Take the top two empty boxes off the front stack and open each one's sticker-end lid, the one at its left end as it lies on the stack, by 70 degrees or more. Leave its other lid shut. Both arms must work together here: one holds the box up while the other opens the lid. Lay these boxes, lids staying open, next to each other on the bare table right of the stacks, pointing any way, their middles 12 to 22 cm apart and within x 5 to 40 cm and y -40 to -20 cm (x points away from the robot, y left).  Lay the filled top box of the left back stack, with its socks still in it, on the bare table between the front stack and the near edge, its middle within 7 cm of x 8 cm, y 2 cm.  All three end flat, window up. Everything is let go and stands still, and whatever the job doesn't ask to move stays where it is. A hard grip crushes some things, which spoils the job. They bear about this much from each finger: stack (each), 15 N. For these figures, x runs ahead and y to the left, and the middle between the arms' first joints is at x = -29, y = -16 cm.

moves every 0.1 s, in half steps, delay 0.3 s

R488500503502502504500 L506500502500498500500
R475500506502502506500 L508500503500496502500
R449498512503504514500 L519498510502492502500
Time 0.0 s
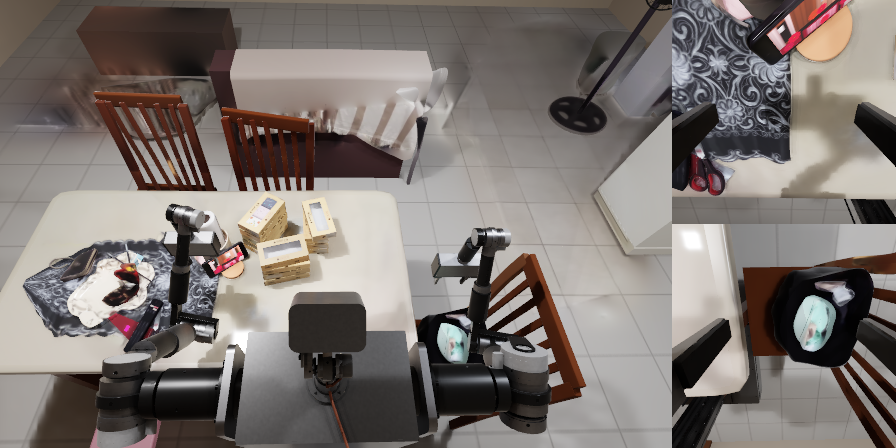C555 R602778384502600503600498501082e613774331 L391776398499600502600501502082e389768339

R428496519506508521500 L529498514504488502500
R406496523508510529500 L539498517506486502500
R390496526508512533500 L546498522506484502500
R373496528507514537500 L554496524506480502500
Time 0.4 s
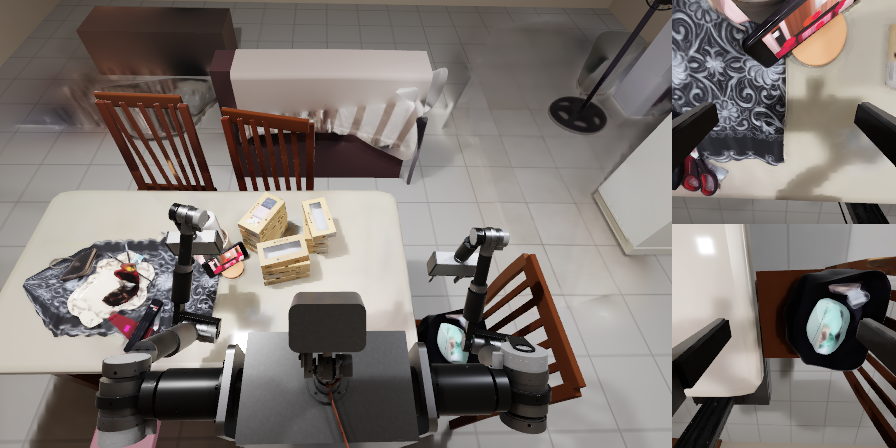C555 R595777386494600505600506499082e608775331 L394775400499600504600501507082e391767339

R363494532509516541500e404506473 L558496527508478505500
R355494533511516543500e403506458 L564496529508478505500
R351494533511516545500 L566496529508478503500
R347492530511516545500 L566496531508478503500
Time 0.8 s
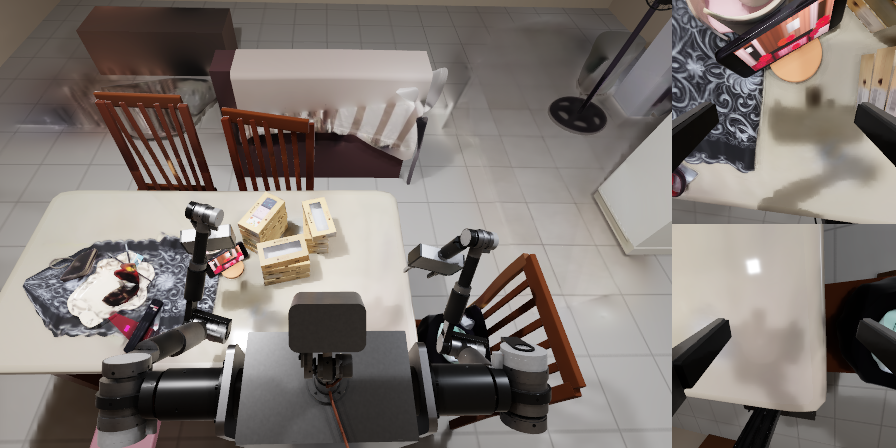C555 R568776393467593515593535488082e587776328 L406775406496599510597502523082e401767341

R347492530511516545500 L566496531508478505500
R351494529509516545500e442506425 L566494529508478505500
R357494527507516543500e463508427 L562494527508478503500e521486514
R374498524507512537500 L556496524508480503500e507484517
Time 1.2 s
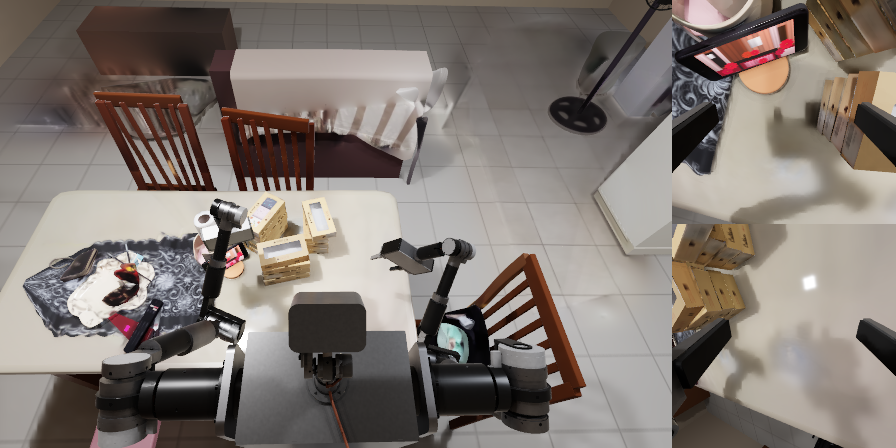C555 R537774402442576529574564482082e568777316 L420774413492599515592501539082e411765343

R380496521507512535500 L548496524508482505500
R398496518506512531500e480502446 L540496521506486504500
R411496513504508526500e503510460 L537498517504488504500e503484516
R441502510505504516500 L525498512502490502500e485486519
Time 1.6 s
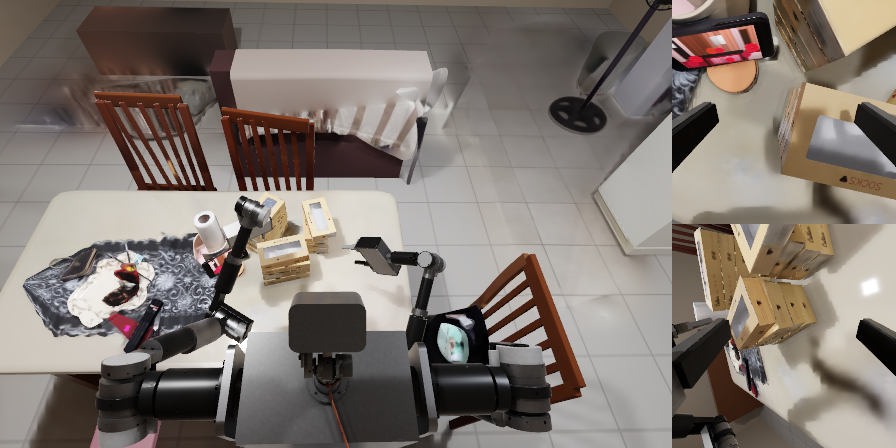C555 R514773408428556540552582478082e558777304 L431773418489598519586500551082e416762346

R458500503503504510500 L511498509502494502500
R476498500e530516498 L504500504
R490498497e553524510
Le475496510
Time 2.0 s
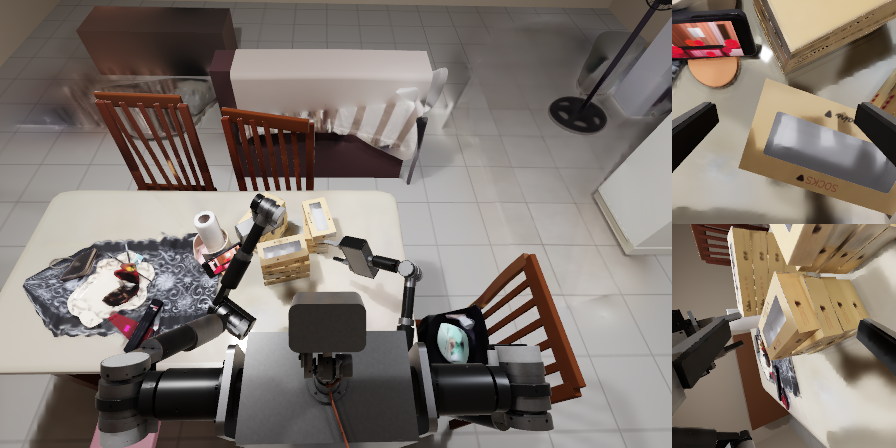C555 R499773412422542546536591479082e556778296 L439772421487597521582499558082e418759349

L496500498e475496510
R496498500 L492500499
R496498500
hold
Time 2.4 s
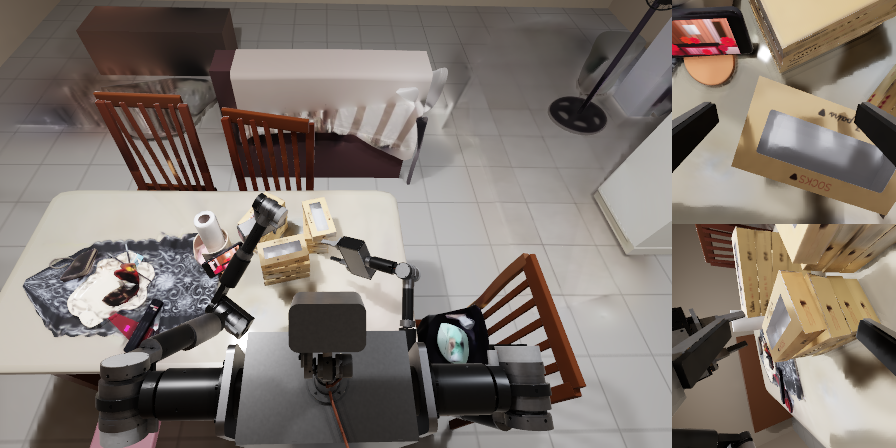C555 R497773412422541547535591479082e561780296 L439772422486597521581499559082e416759350

hold
hold
hold
hold
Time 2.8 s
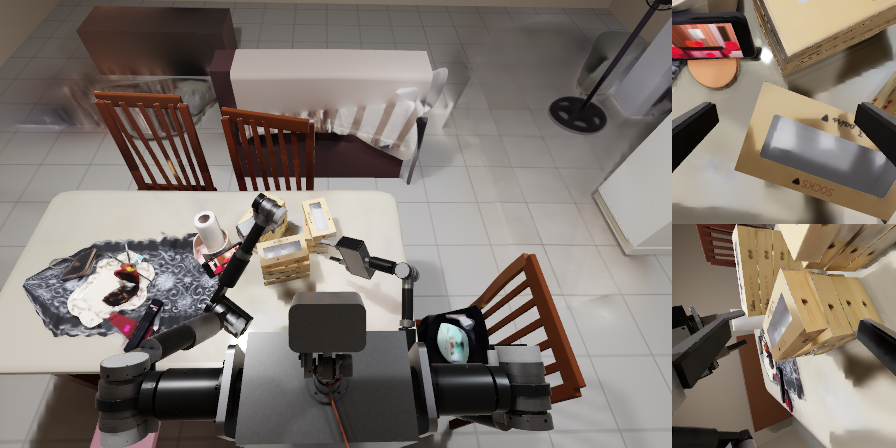C555 R497773412422541547535591479082e561780295 L439772422486597521581499559082e415758350

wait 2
R498512496504500506500 L498510506
R497524492505500510500 L495520510
R493544481509498517500e554524454 L491534515
R492554479514500523500e568528445 L490544519e462504501
R492564477510500521500 L491548515e458506501
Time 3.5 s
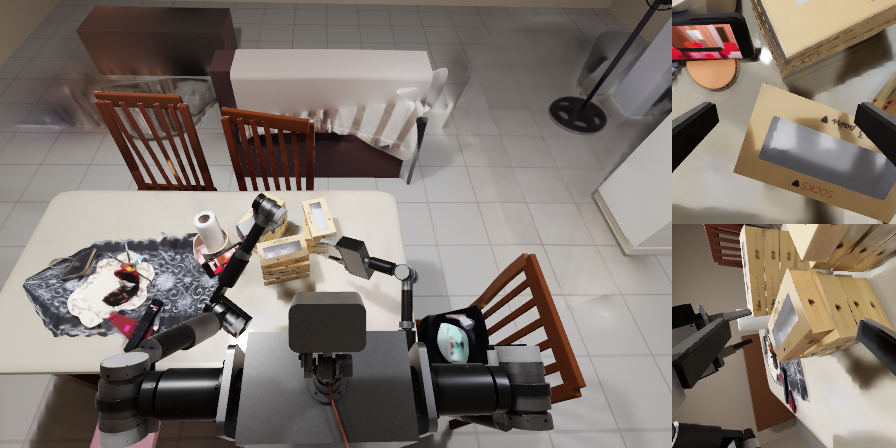C555 R496773411420537548532593481082e562781293 L439773423486597521581499559082e414759350

R487550481508498521500 L489546511
R484532495509500517492e521506486 L496540506
R482520505507500515492e520506502 L502540498
R477516508507498511492 L506530496
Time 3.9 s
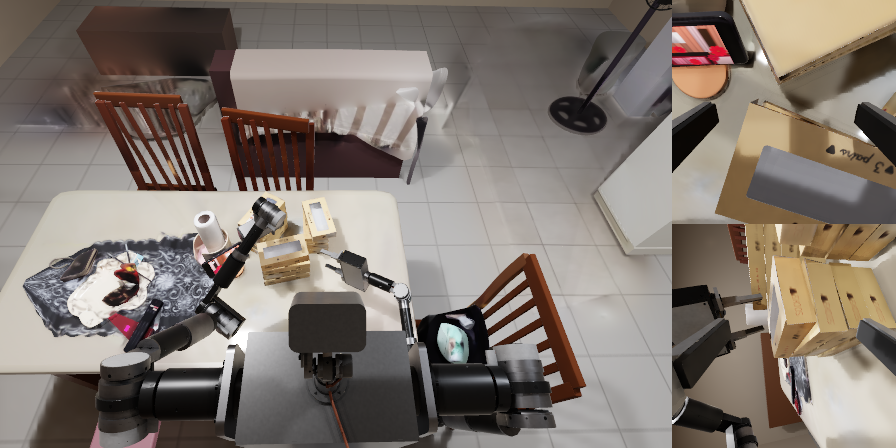C555 R494784408415517551515599492082e570784284 L437783427486597521581499559082e409760349

R477510516505500510494 L508520497e484502501
R481504513503500508500 L513510493e486498503
R489502507e517506513 L515504489
R496502504e529508510 L521500482500506500500
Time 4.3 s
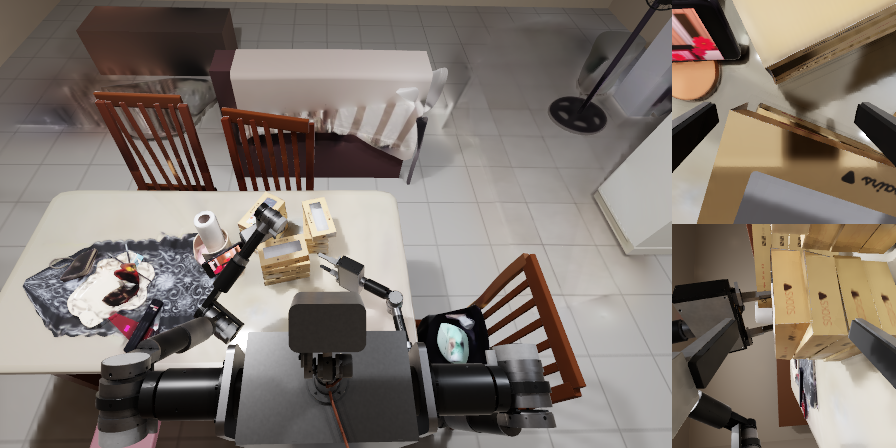C555 R489787409414506551506600497070e572785283 L438789426486597521581499559082e407762347

L524500474500508500500
L532502480500510500500
L535502491500510500500e497494508
R500500500500500500494e522506504 L536500499500508500500e499488514
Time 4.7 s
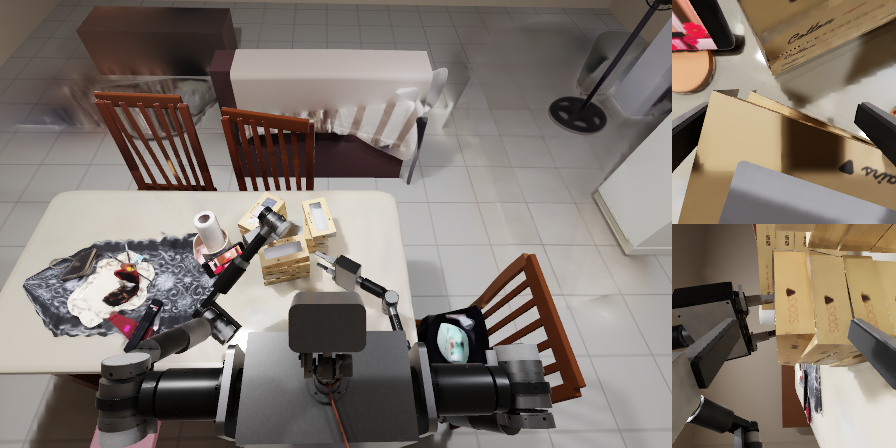C555 R488787411414505551504600498070e573785285 L441790424486597521582499558082e406763347

R500500500500500500494e526506506 L536498505502506502500
R500502498500500500488 L536500507500506500500
R502500500500500500489 L535500509500506500500
R498498500500500500486 L525498508
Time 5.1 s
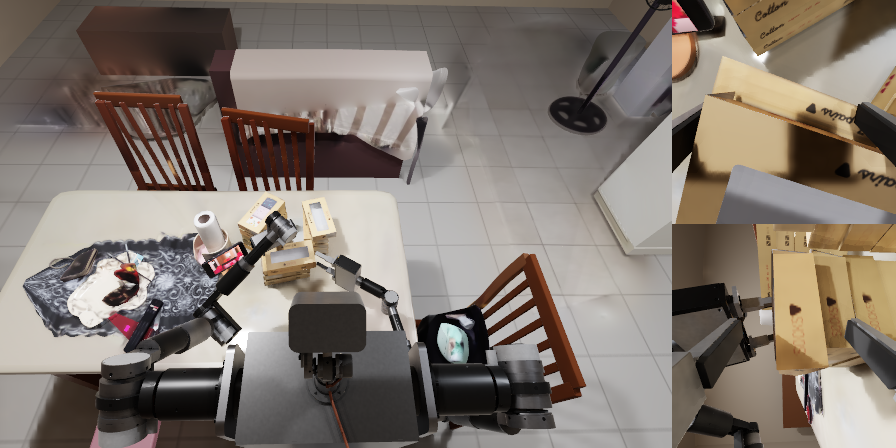C555 R488788411414505551504600498065e575785286 L449790422487597522586500552082e408762348

R500500500500500500489 L518498505500504500500e491484517
Re520504506 L508500503e485488515
Re518504503 L498500504
L500500500
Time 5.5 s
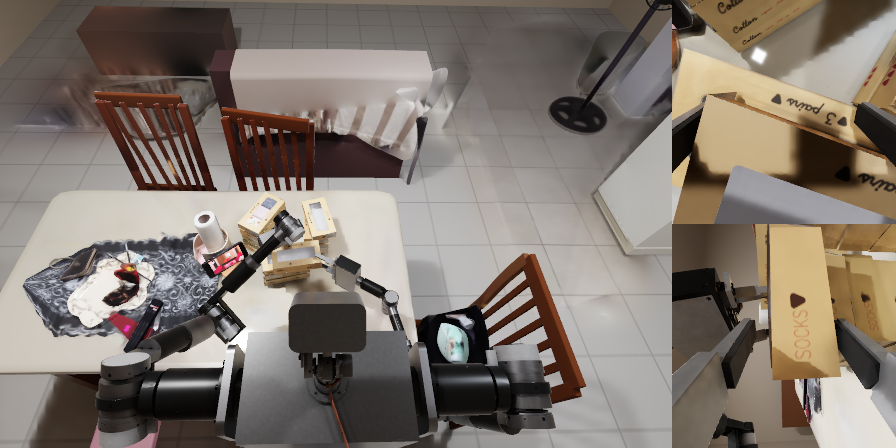C555 R488787411414505551504600498047e576786286 L455790423488597522587499549082e411760349

hold
hold
R498500498502500502495 L496494504
R496502494502500504495 L491486507
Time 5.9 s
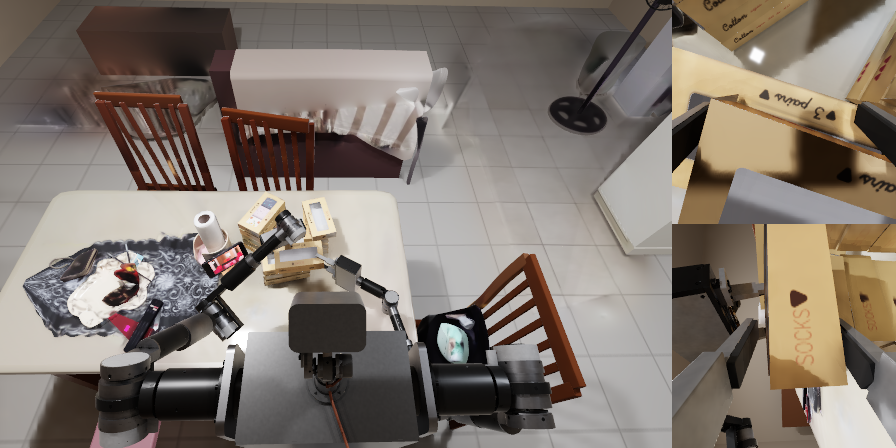C555 R488788411414505551504600498045e578786287 L456790423488597523588499548082e409759351

R495504492502500504494 L487476509
R495502492502500504495 L483470509
R498500496502500502494 L486464505e479480518
R500500500500500500495e516504503 L488462503502504496500e475482518
Re520504504 L488456501505510492500
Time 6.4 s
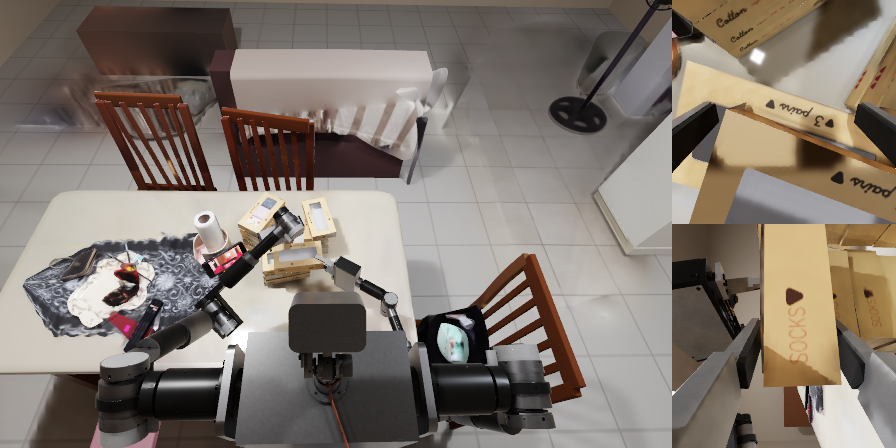C555 R487788409414502551502600499037e578786286 L453786425488597523587499549082e408757353

L488452499507512488500
R500492496 L490452499509516485500
R502486494500500502500 L492456495509520483500
R507474490496500506495 L496462494512528477500
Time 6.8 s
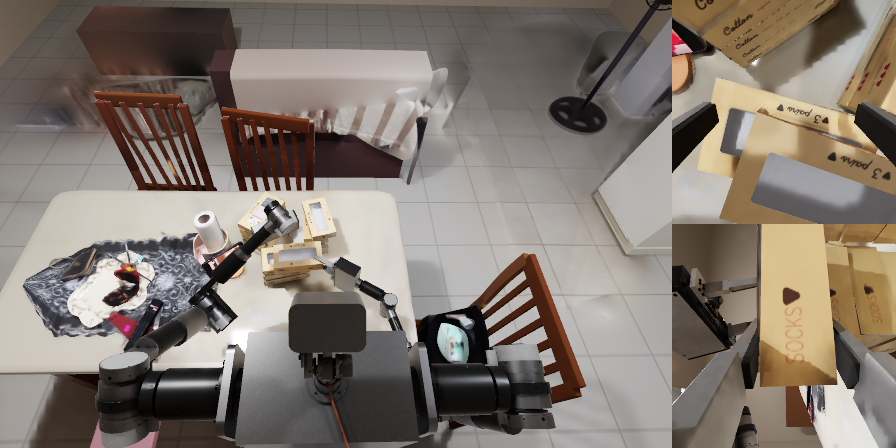C555 R487788409414502551501600499035e579786286 L452778425493597525589494544082e403755355

R509464489494500506507 L503466492514534471500
R522466496487498507500 L513470483521544460495
R538470503481498511500 L520472477526554450495
R567474509471496518500 L520480471526556450495
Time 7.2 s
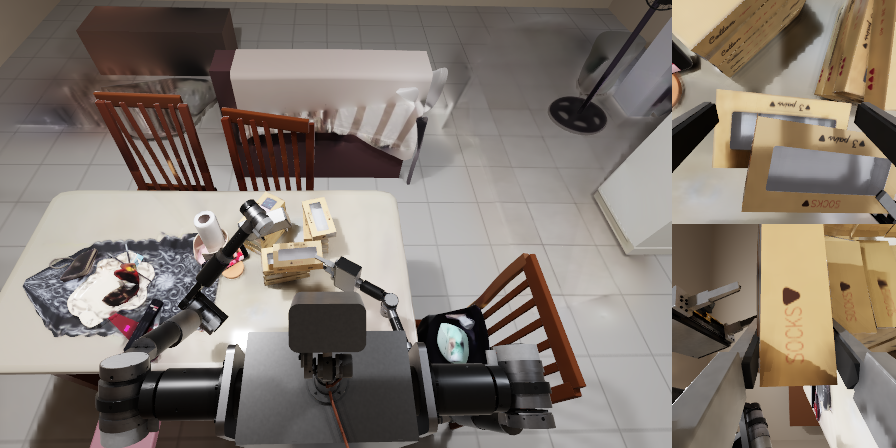C555 R488782408414501551499600497035e580787285 L451768424517593533594474523082e393759349

R593472517460496523500 L524484472526554450500
R605476522458496523500 L535494465521550456500
R605476522458496523500 L541500459519544459500
R585482519467498517500 L560500452519542461504e526534452
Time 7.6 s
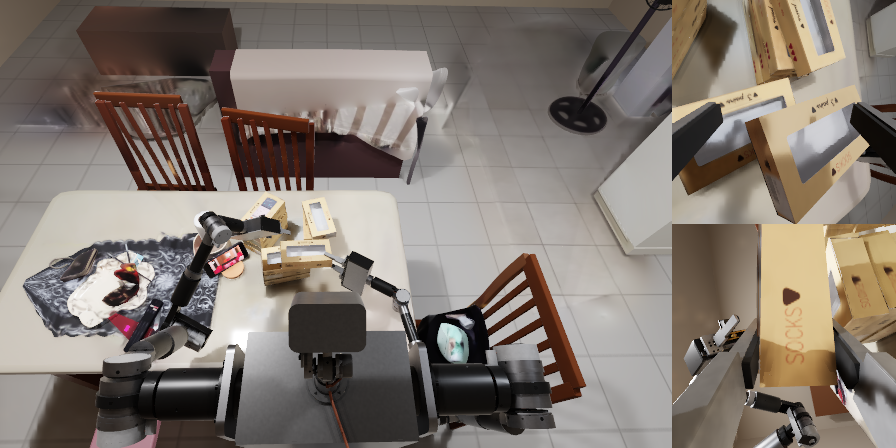C555 R501777409412501548486595473035e587787287 L458761419565569532576441474076e383768336

R563488515477498512500 L572502447517542461500e541530461
R532494506487498507500 L566500455512534469500
R510498503 L547500467510522479500
L525498482505512490500
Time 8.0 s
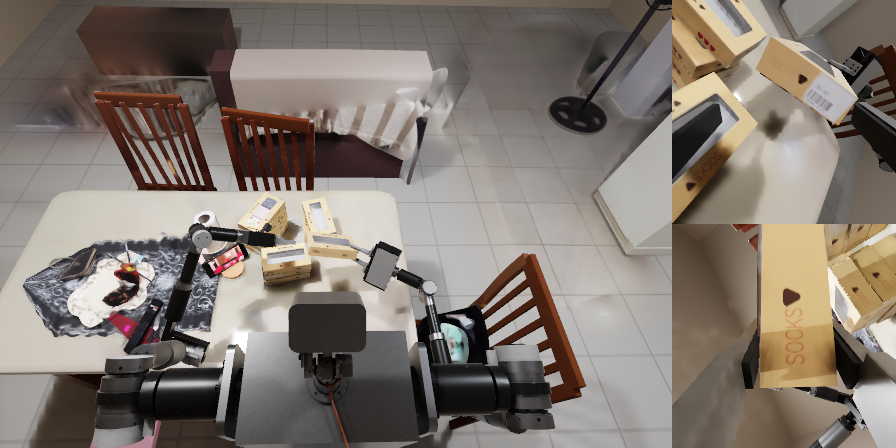C555 R518773412411500546475584452035e596788290 L468761410587546517548430447078e382774326

L506502494
hold
hold
hold
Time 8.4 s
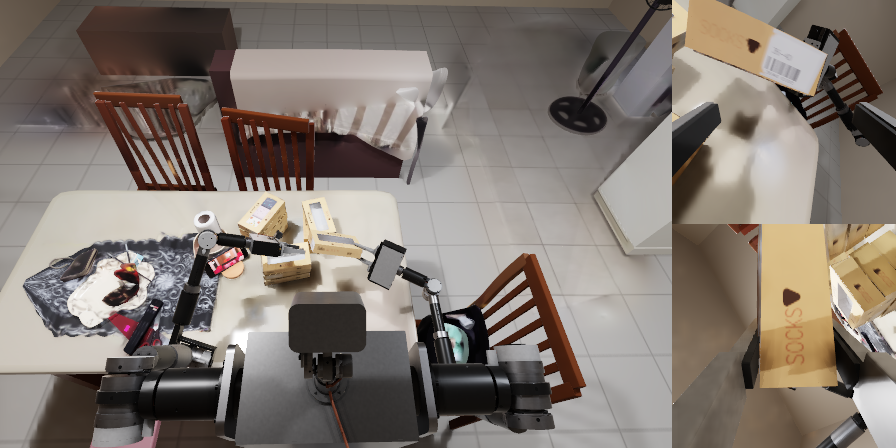C555 R521773413411500546474582449035e598788291 L476761405594534507530428437079e386777323

hold
hold
hold
L514504501
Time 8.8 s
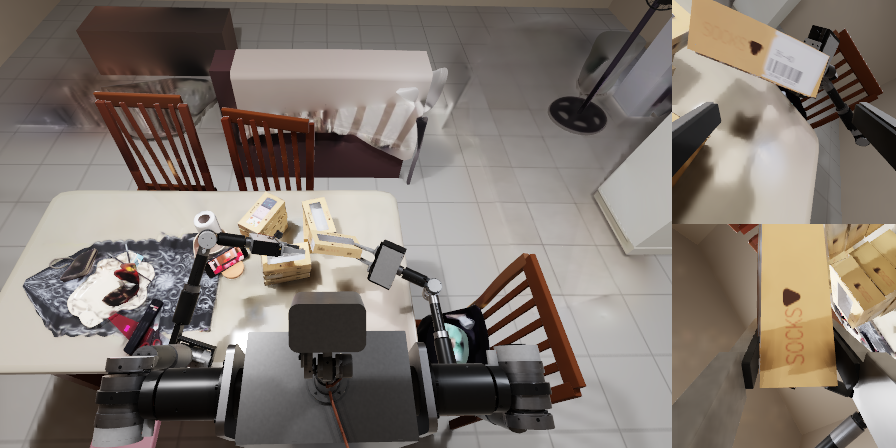C555 R521772413411500546474582449035e599788291 L476761405594534507530428437079e387777323

L528508504
L538514505502502500500
L542516507
L536514507
L527512508
L513510509
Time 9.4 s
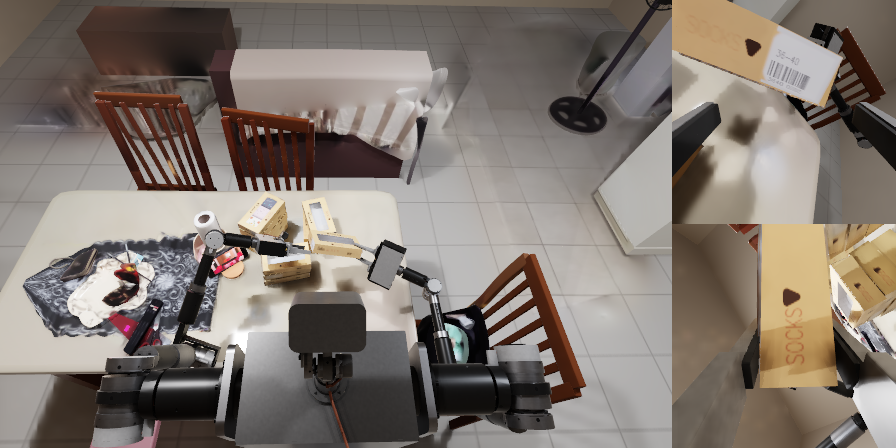C555 R521772413411500546474582449035e599788291 L483764406594534506530429437079e390777324

L503506508
L499504508
L498502506
L496500506
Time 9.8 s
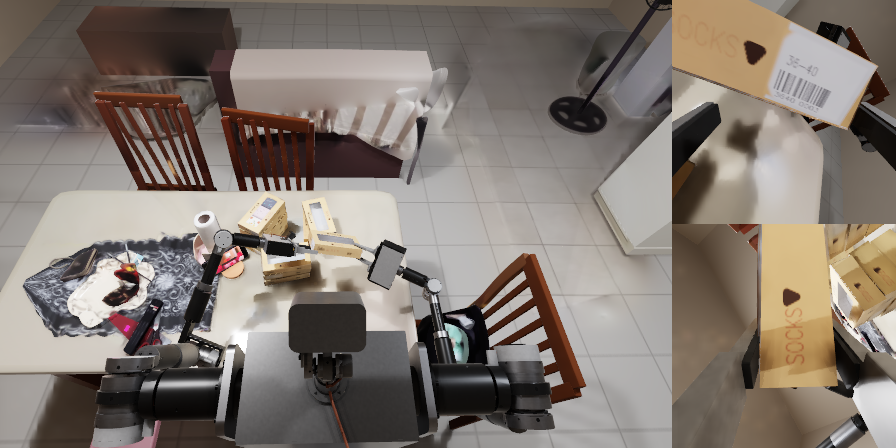C555 R521772413411500546474582449035e599788291 L486766407594534506530429437079e393777325

L494498506
L490494505
L488492505
L487488509
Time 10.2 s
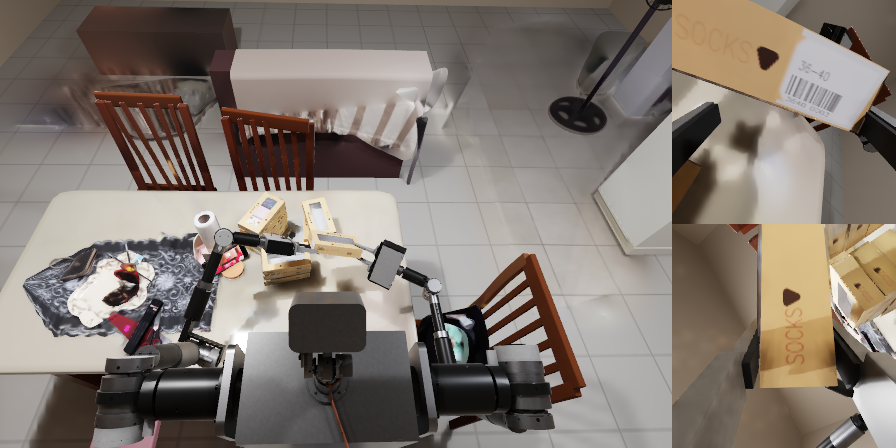C555 R521772413411500546474582449035e599788291 L486766409594534506530429437079e392776326

L487484511
L487480513
L489478511
L491476513
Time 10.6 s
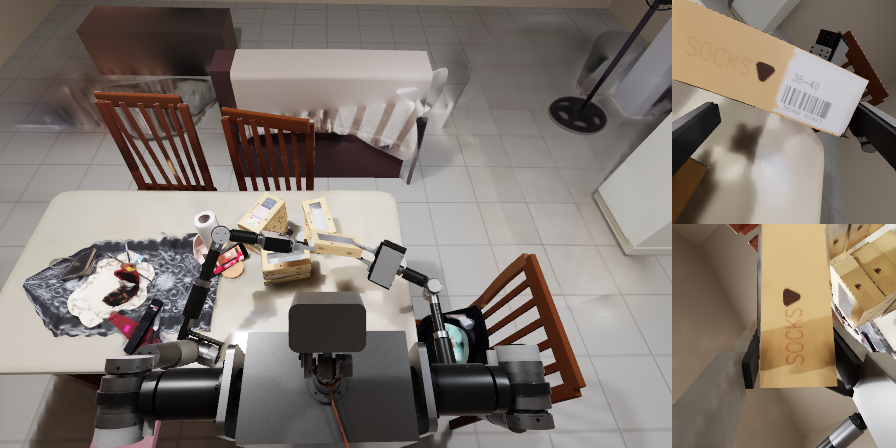C555 R521772413411500546473582449035e599788291 L484763410594533506529429436079e392775328

L493474513
L499474514
L503474516
L507474515
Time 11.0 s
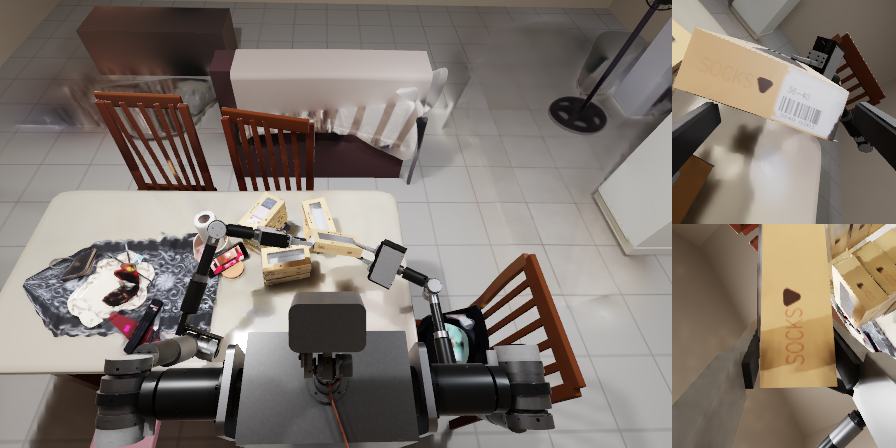C555 R521772413411499546473581449035e599788291 L482759412594534505530428437079e391773331

L509476511e517492515
L494474500e508496507
L481470492
L481476492
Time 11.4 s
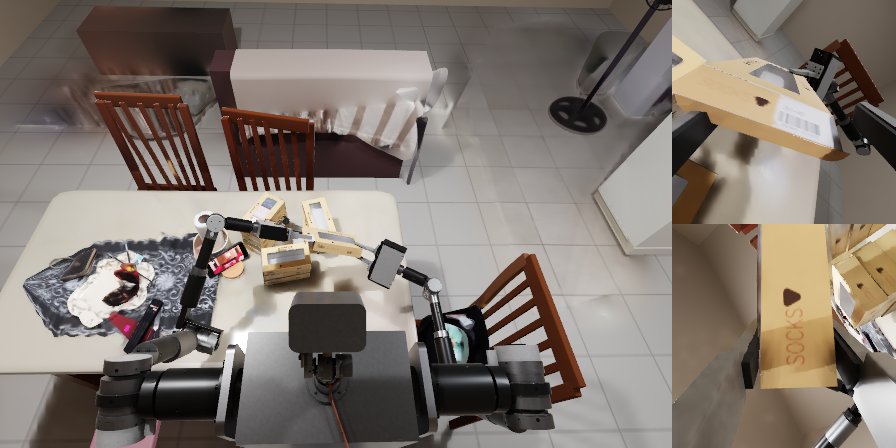C555 R521772413411499546473582449035e599788292 L483754415594534506530429436079e391771335

L482486495
L490494497
L496498500
hold
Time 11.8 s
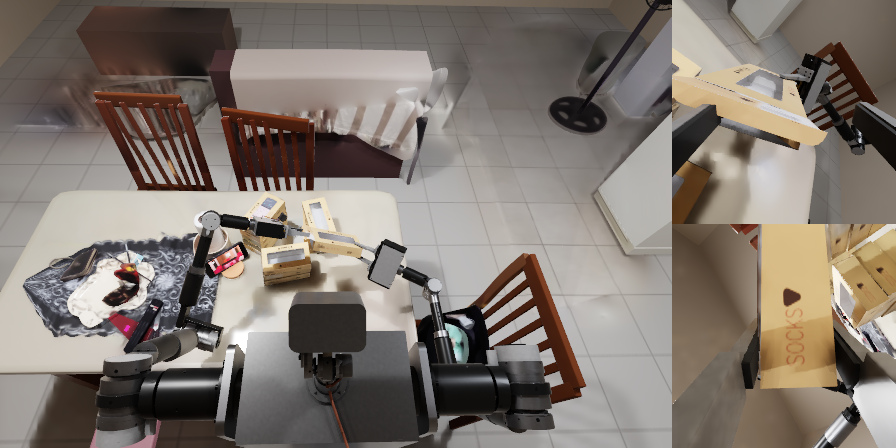C555 R521772413411499546473582449035e599788292 L479749414594533506529429436079e391770336

hold
R517496507507504490500 L496496498
R537492513511508483500 L492490497
R569486521516514469500 L488488499
R594484529523520458500 L484486499
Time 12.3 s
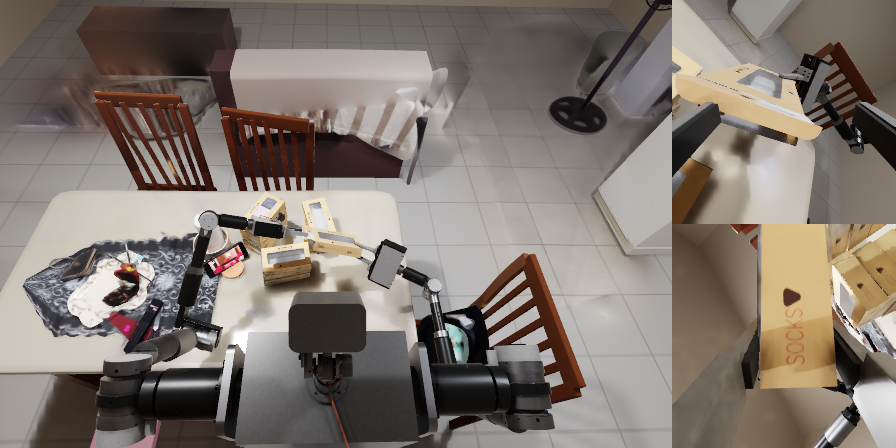C555 R521773413411502546476583450035e601788292 L478749414594533506529429436079e390770336

R610480537528522452500 L478494502500496504500
R614480537528522452500e556490502 L475504506498494506500
R600482534525520458500e538492501 L471512512495490512500
R584482533523518466500 L465516515493484517500
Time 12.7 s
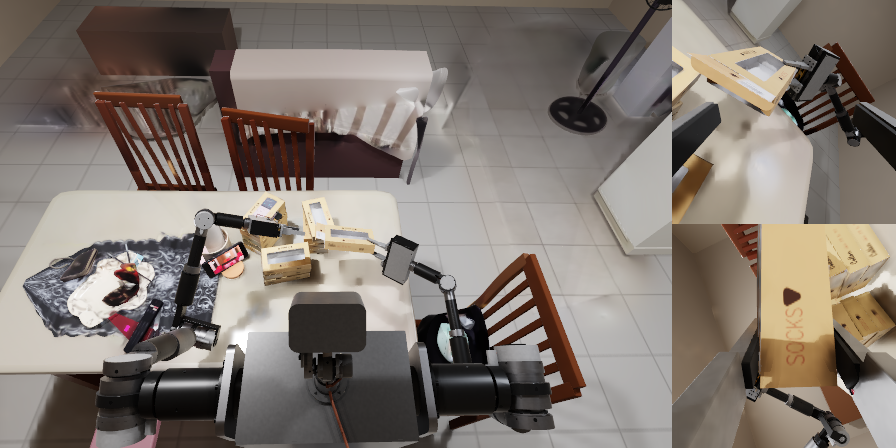C555 R539770419421518559496594466035e611787292 L475746413594534507531429437079e388769336

R548494522512510479500 L461520517492480521495
R519504513505504490500 L458524519492478523495
R505534512 L456526519490476525494
R501562510 L455526517488476527494
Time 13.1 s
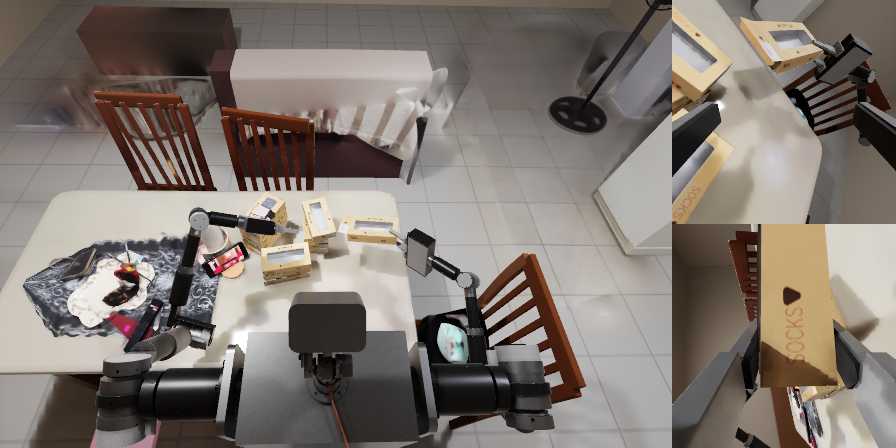C555 R555767425434525570515597480035e619785292 L469749416589543514543430443078e384769336

R500586506 L455526515490476527494
R500600506 L457528513490476527494e497490512
R500604504e465508479 L460530505490478525494e499494510
R498598504e461508485 L462528501492480523494
